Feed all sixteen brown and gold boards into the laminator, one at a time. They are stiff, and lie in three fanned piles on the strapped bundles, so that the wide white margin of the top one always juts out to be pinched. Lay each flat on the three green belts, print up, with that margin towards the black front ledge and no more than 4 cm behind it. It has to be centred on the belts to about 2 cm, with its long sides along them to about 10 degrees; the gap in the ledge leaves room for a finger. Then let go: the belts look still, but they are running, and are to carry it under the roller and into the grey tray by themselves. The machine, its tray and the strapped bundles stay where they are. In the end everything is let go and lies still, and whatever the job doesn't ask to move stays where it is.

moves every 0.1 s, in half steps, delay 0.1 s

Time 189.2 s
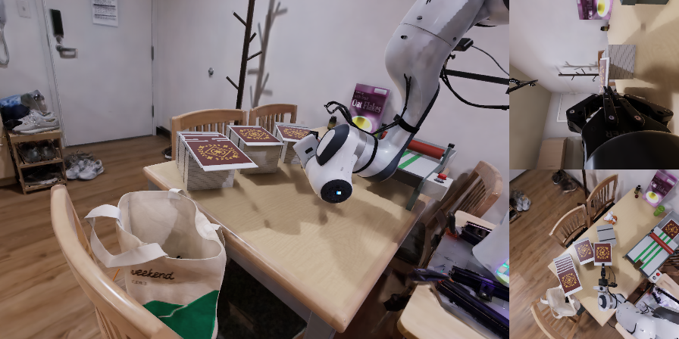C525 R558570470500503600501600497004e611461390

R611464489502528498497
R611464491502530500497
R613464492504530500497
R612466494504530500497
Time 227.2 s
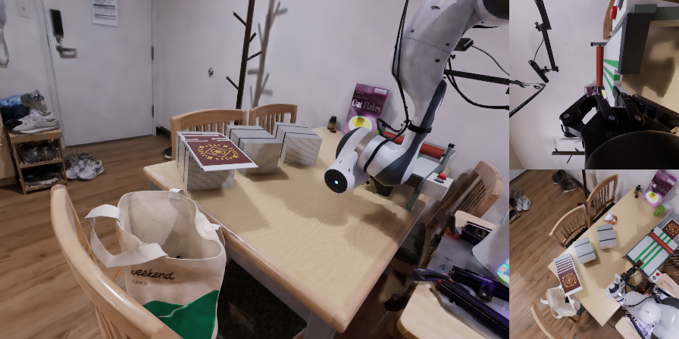C525 R624569470568497574501600504032e615460399

R428454454506484496500
R426458456506482496500
R422462458504480498500
R420464460502480498500
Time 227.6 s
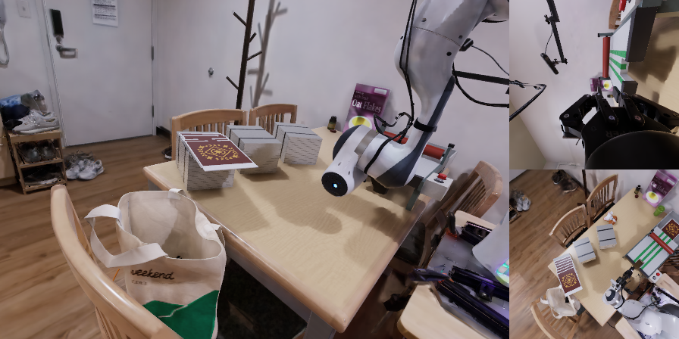C525 R612563463560493580501600508032e615458393

R416468462498478500500
R412470462496478502500
R410474460492480504500
R410476458490480504500
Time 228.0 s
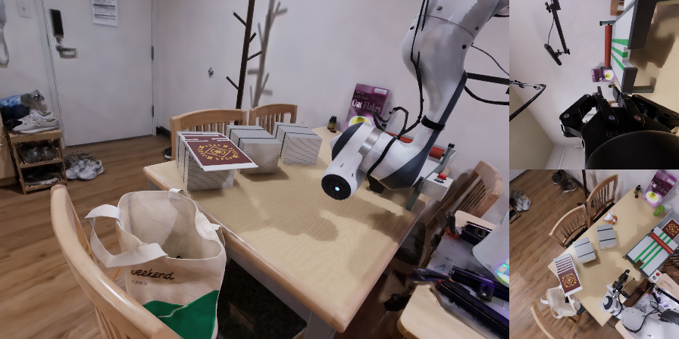C525 R601559457550494586498600508032e616455388

R410482456488482505500
R408488455484482505500
R408498453482484507500
R406508453480484507500
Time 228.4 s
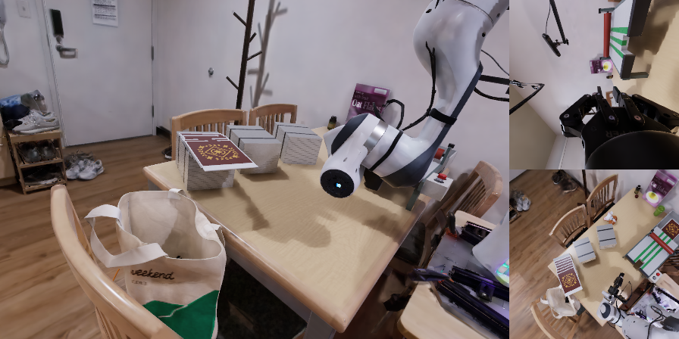C525 R588555450542499591494600503032e618453384

R406514451478486509500
R408520451478486509500
R408524449478488507500
R410528448478488507500
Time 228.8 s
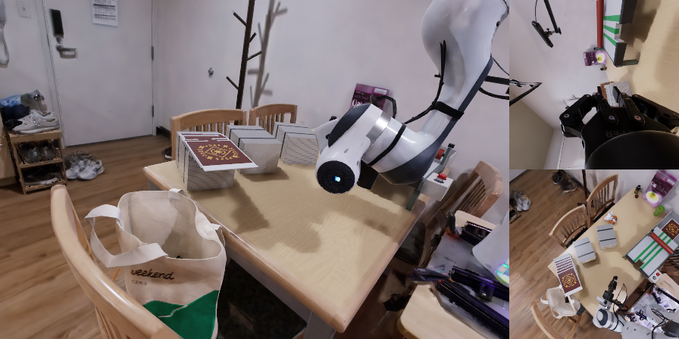C525 R575556443534508594489599495032e619451381

R411532446480488507500
R411536446480488505500
R411540446484488505500
R411546446486488503500
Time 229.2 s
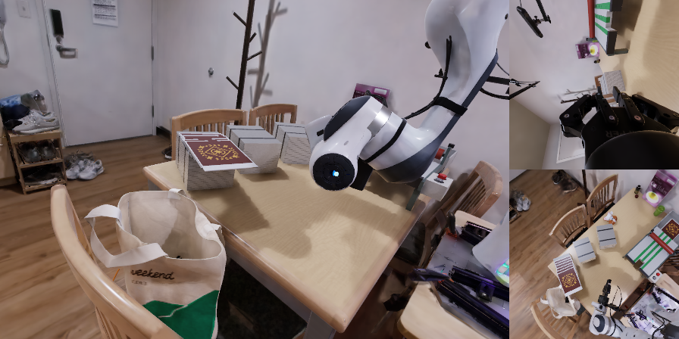C525 R565557437527515595485598488032e618452380

R409550445488486503500
R405554445490484502500
R402552447494482502500
R400552447496480500500
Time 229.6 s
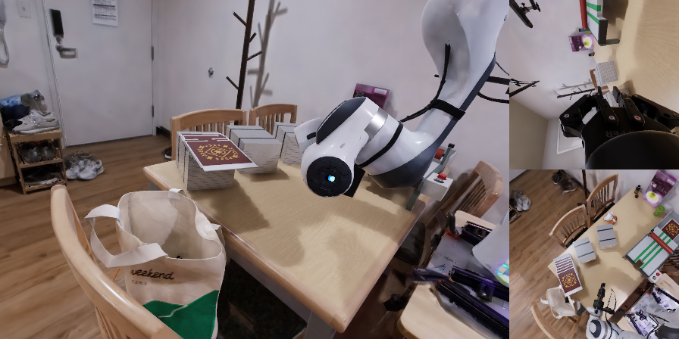C525 R552561429519520596483597484032e614455377

R400552447498478500500
R400552447500476498500
R402550447504472498500
R403548445506470496500
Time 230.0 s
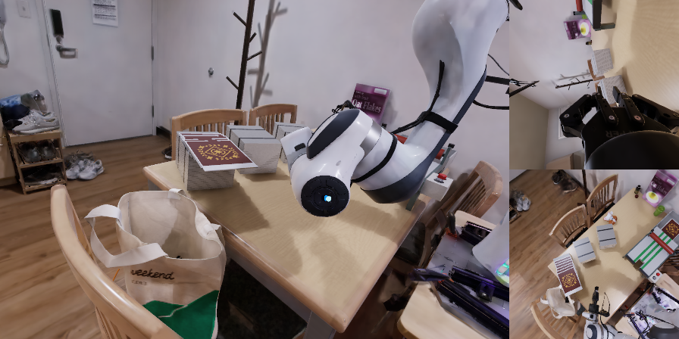C525 R540564421506518598484597483032e609460374

R403546445510468494500
R405542443512466495500
R405538445516462493500
R406532447519460489500
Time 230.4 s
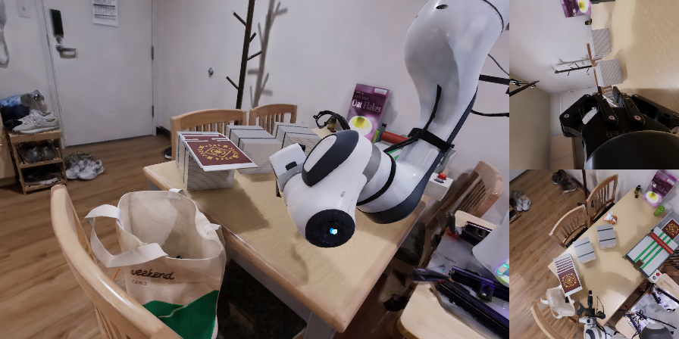C525 R528567414490513599486598486032e605465371

R406528449521460487500
R408526451521460485500
R432524467517470487500
R437526475515476487500
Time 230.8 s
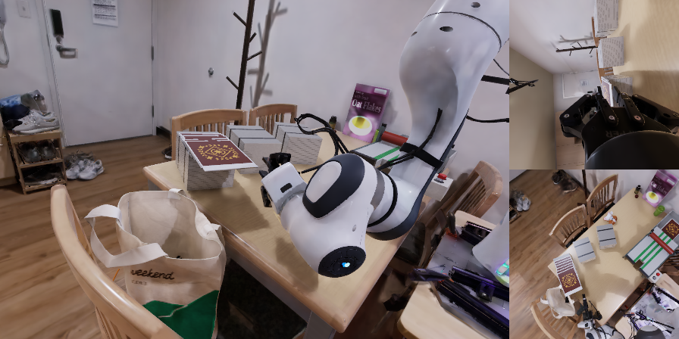C525 R515569406468503595493600494032e602469368

R439526483511480487500
R439528485509480486500
R443528485509484486500
R450530492505488488500
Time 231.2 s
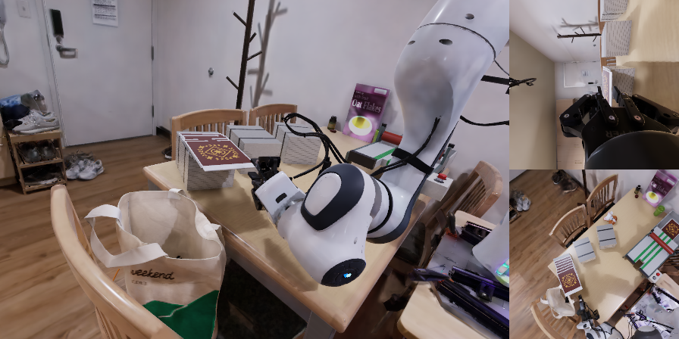C525 R508569404460500592497600499032e601472367

R458532494502494492500
R462534498502496492500
R464534498500496494500
R464534498500496494500
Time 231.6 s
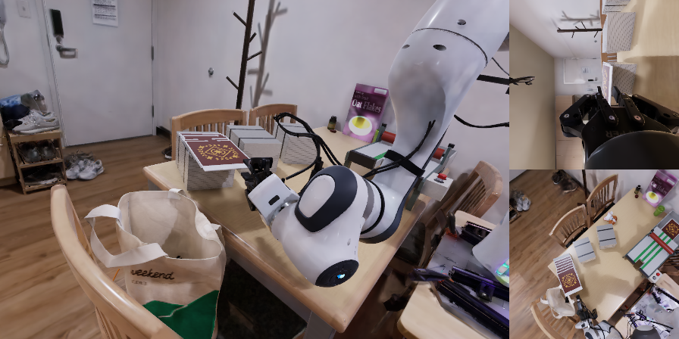C525 R505570404458499591498600500032e599474367

R466534498500498494500
R470530499500498494500
R474528497500498494500
R478528497500498494500
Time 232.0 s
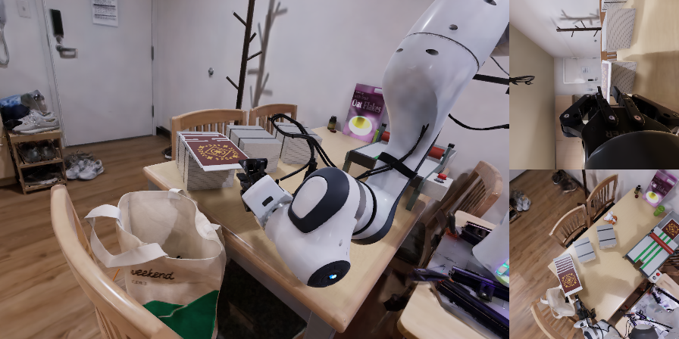C525 R502571405458499591498600500032e598476367

R482526495500496494500
R484526495500496494500
R484524495500496494500
R486524495500498494500
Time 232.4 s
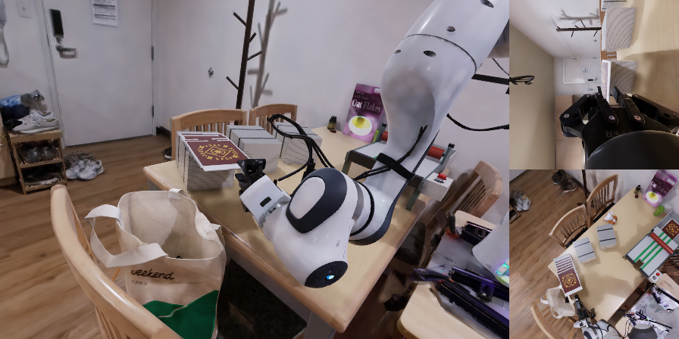C525 R502572405458500591499600500032e598477366

R488520497
R492514498
R496508498
hold
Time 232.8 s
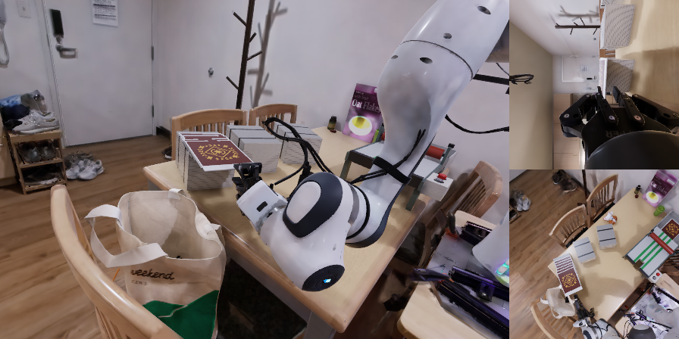C525 R500575404457500590500600500032e597478365

hold
R504498502
R504498502
R504500502
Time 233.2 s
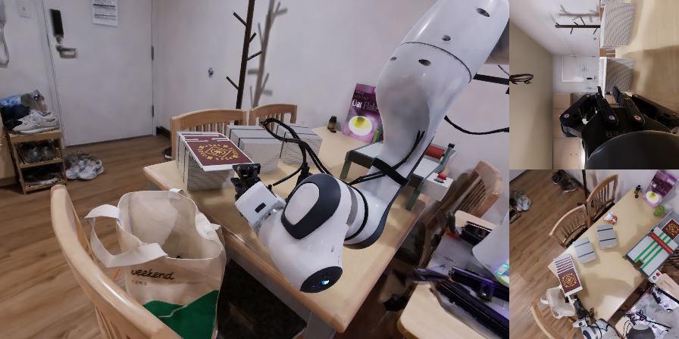C525 R499575404457500590501600501032e597479365

R504500502
R504500502
R504500502
R504500500
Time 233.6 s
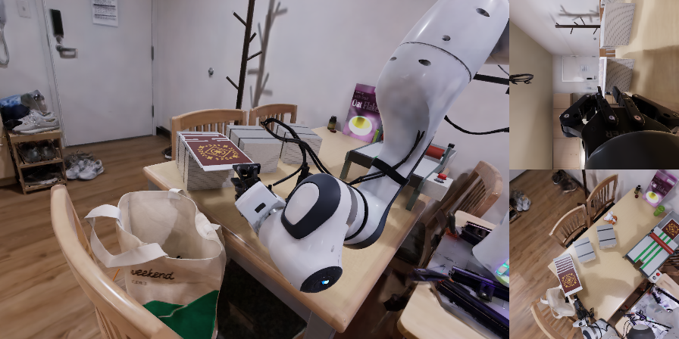C525 R500575404457500590501600501032e597479365

R504498500
hold
hold
hold
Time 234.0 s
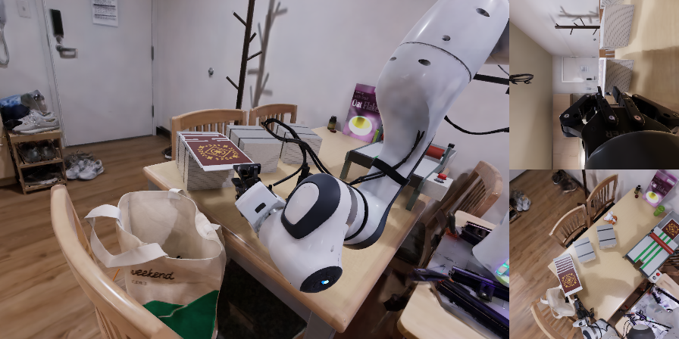C525 R500575404457500590501600500032e597479365

hold
hold
hold
hold
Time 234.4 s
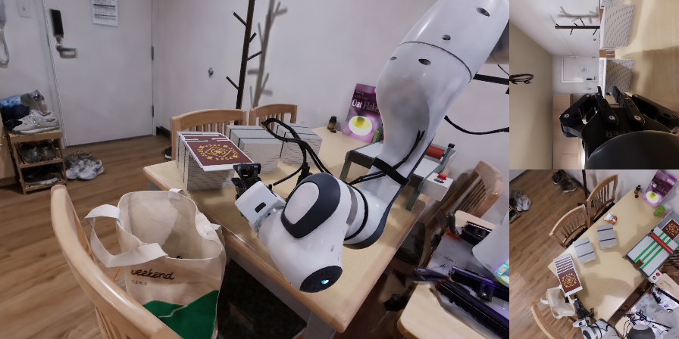C525 R500575404457500590501600500032e597479365

hold
hold
hold
hold
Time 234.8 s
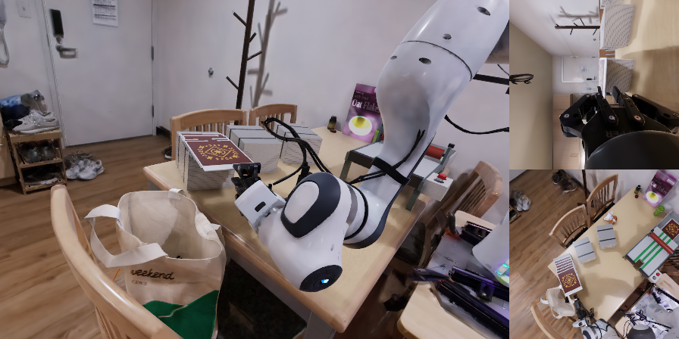C525 R500575404457500590500600500032e597479365

hold
R493500518
R484498535
R484498535
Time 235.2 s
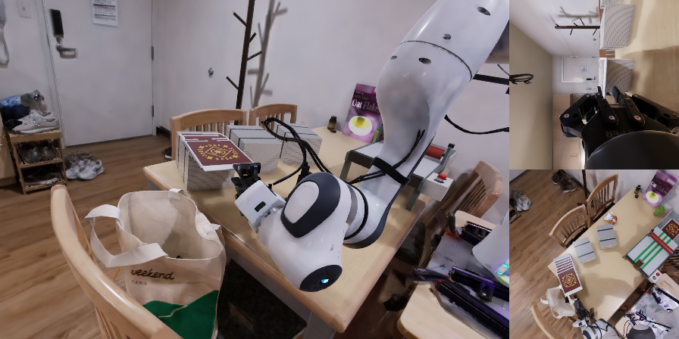C525 R500575405458500591501600500032e597478366

R478498539
R472496539
R473496527
R473498517504494500500
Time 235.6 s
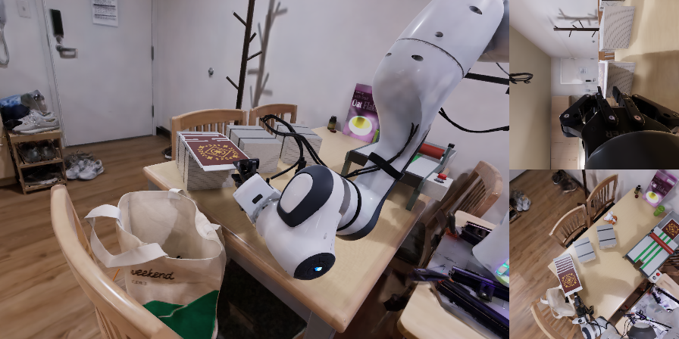C525 R499575411459502591501600499032e597478367

R478498507504494500500
R480498503504494500500
R480498501504494502500
R480498501504494502500
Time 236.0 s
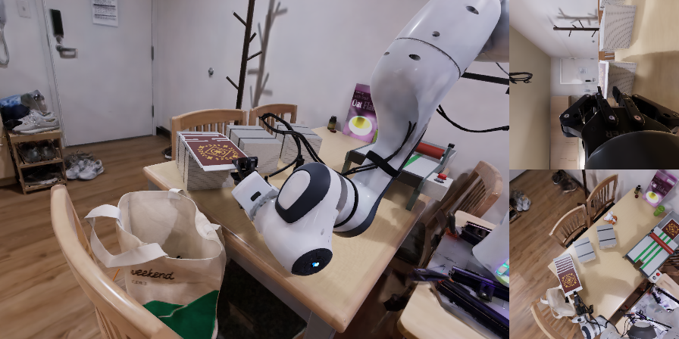C525 R498574411459501591501600499032e597478368

R484500503502496502469
R488504503502498500469
R492506504502500500472
R496506502500500500481
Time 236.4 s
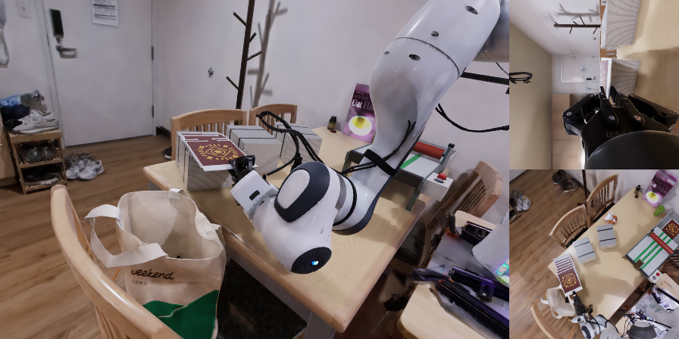C525 R496574411457500590501600500010e597478368

R498506500500500500490
hold
hold
hold
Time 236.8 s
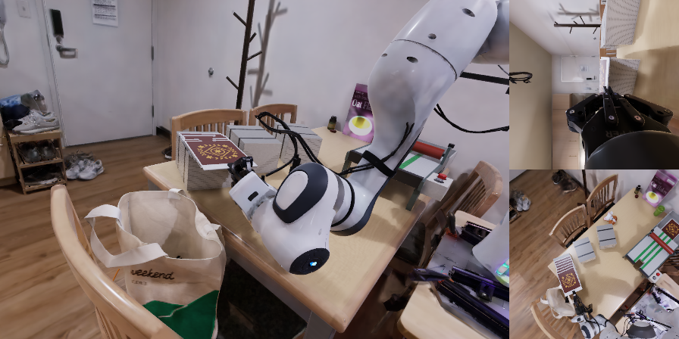C525 R496574411457500590501600500004e597479368

hold
hold
hold
hold
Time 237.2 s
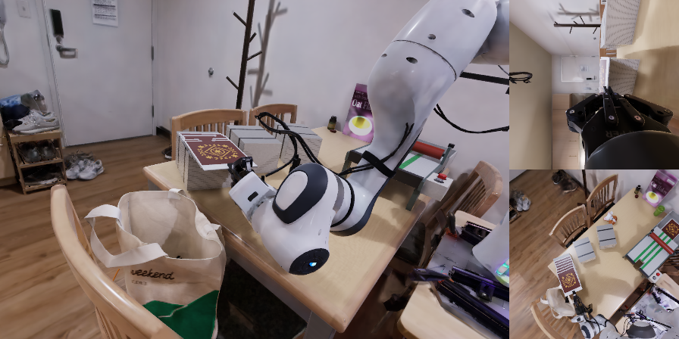C525 R496574411457500590501600500004e596479368

hold
hold
R502490500
R502480500
